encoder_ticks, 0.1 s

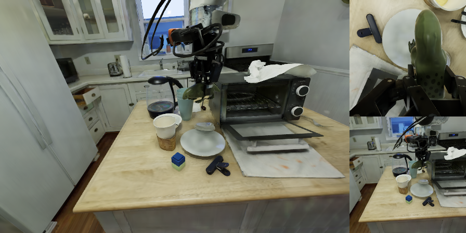R joints 17 24 -14 -94 6 118 104, 663 65 215, 0 1 -100, 98 -21 0, 42. Camera 379 407 350, 71 -53 -46, -63 -77 -7
2237,2323,1894,974,2121,3387,3236,42

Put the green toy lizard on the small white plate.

2257,2340,1892,942,2119,3438,3302,2
